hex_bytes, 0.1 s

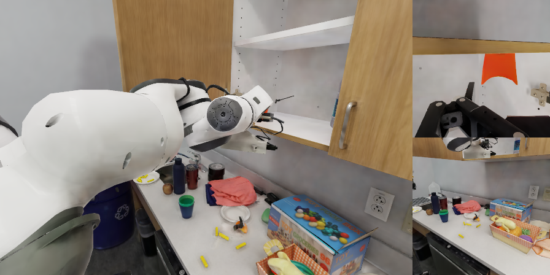R 165 143 709, 38 20 90, -92 1 39, 88. Camera 700, 0 30 95, 100 0 0

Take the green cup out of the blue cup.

8A68168127728657E7004
